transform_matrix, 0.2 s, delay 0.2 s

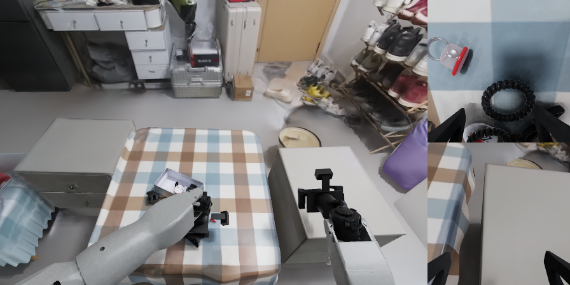R 539 -293 188, 81 -8 -58, 1 -99 15, 90. L 466 101 27, 2 0 -100, -100 0 -2, 66. Base. Camera 157 57 830, 68 0 -73, 1 -100 2
right matrix: 0.585 0.014 0.811 0.539 0.131 -0.988 -0.078 -0.293 0.801 0.152 -0.580 0.188; gripper: 0.090
left matrix: 0.002 -1.000 0.020 0.466 -1.000 -0.002 0.002 0.101 -0.002 -0.020 -1.000 0.027; gripper: 0.066
base: 0.000 0.000 0.000

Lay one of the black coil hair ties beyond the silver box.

right matrix: 0.584 0.014 0.812 0.539 0.130 -0.988 -0.076 -0.293 0.801 0.151 -0.579 0.188; gripper: 0.089
left matrix: -0.004 -1.000 0.005 0.462 -1.000 0.004 0.000 0.098 0.000 -0.005 -1.000 0.015; gripper: 0.026
